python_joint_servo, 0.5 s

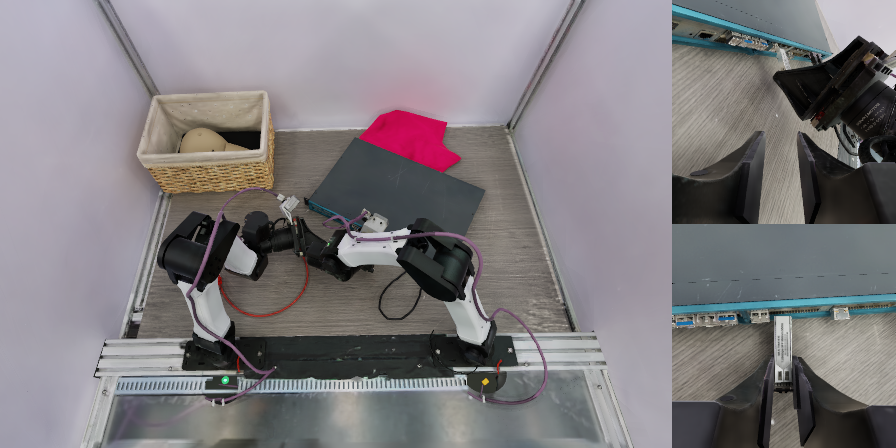R joints 61 119 76 -61 58 102, 270 -76 33, 68 -52 -52, -58 -81 7, 13. L joints -19 108 25 68 53 -42, 273 52 69, 29 -94 -15, -52 -29 80, 25. Camera -174 6 951, 50 2 -87, -1 -100 -3
right.servo_j([1.058, 2.079, 1.331, -1.072, 1.018, 1.789])
right.gripper.move(0.013)
left.servo_j([-0.335, 1.878, 0.445, 1.185, 0.922, -0.741])
left.gripper.move(0.025)

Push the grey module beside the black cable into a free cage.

right.servo_j([1.052, 2.077, 1.329, -1.058, 1.029, 1.768])
right.gripper.move(0.000)
left.servo_j([-0.335, 1.878, 0.445, 1.185, 0.919, -0.741])
left.gripper.move(0.026)
